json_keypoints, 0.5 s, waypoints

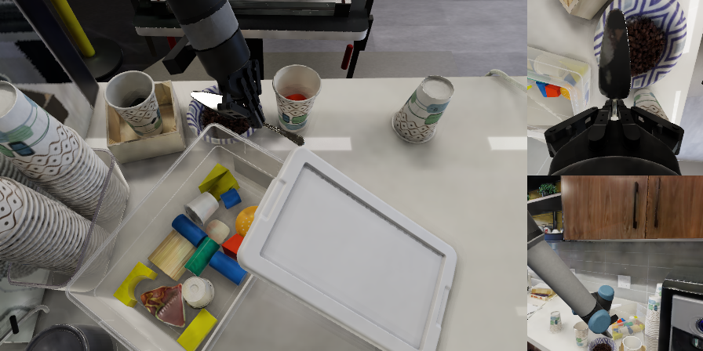R 482 0 92, 27 35 -90, -93 33 -15, 7. Camera 848 20 579, -45 -1 -89, 0 100 -1
{"arm": {"points": [449.9, -42.3, 199.9, 494.8, -4.5, 94.3, 469.4, 4.4, 90.2]}}

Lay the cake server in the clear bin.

{"arm": {"points": [426.5, -63.3, 290.7, 482.9, -37.3, 187.5, 467.9, -24.5, 184.5]}}
